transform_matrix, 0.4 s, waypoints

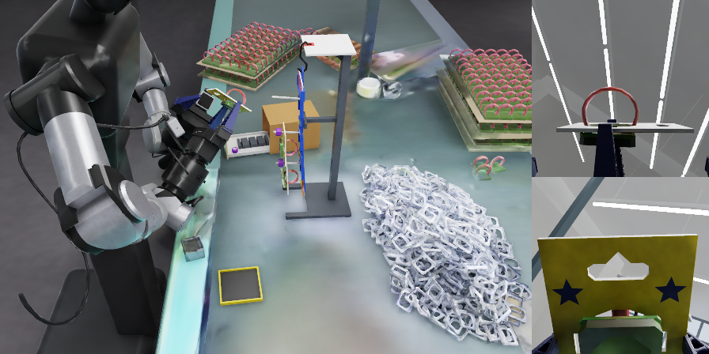R 321 -69 401, 49 61 62, 39 -79 47, 73. L 279 -23 365, 59 -40 70, -77 -2 64, 102. Camera 384 -1032 962, 1 78 -63, 100 -2 -1
right matrix: -0.775 0.392 0.495 0.321 -0.009 -0.791 0.612 -0.069 0.631 0.470 0.617 0.401; gripper: 0.073
left matrix: 0.239 -0.768 0.594 0.279 0.917 -0.022 -0.398 -0.023 0.319 0.640 0.699 0.365; gripper: 0.102

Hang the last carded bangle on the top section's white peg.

right matrix: -0.488 0.449 0.749 0.351 0.028 -0.849 0.527 -0.033 0.872 0.279 0.402 0.323; gripper: 0.060
left matrix: 0.228 -0.411 0.882 0.280 0.964 -0.033 -0.265 0.116 0.138 0.911 0.389 0.321; gripper: 0.103
